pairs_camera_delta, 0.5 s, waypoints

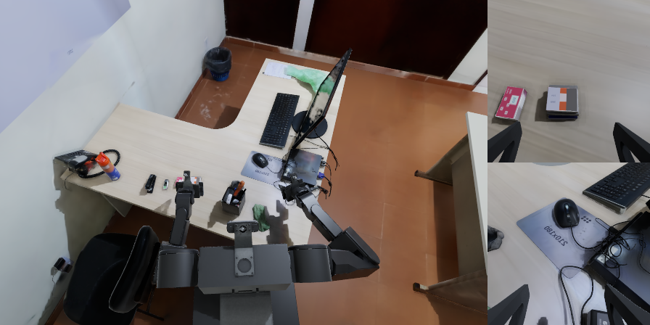R 206 103 1347, -39 -37 85, 89 -38 24, 67. L -252 103 1369, 3 -35 94, 100 1 -3, 81. Camera 1321, -1 -54 -84

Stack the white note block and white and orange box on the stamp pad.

R: position x=+0 y=+0 z=+0 grip=+1 | L: position x=-4 y=-6 z=-19 rotation rx=+1.5 ry=-0.5 rz=+0.3 grip=+1
